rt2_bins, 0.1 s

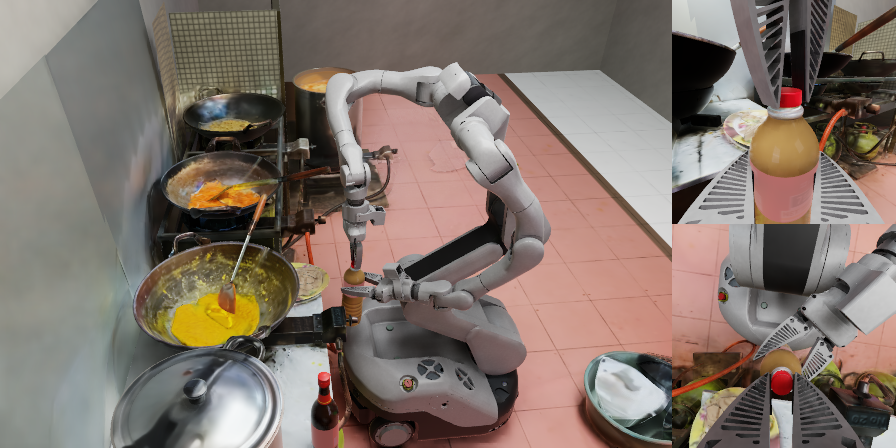R 302 17 154, -1 1 -100, -14 99 1, 29. L 317 9 60, 80 -56 -24, -57 -82 0, 83. Camera 534 1568 1382, -9 -82 -56, -99 11 0

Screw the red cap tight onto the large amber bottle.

0 128 128 128 128 128 128 198 128 128 128 128 128 128 163
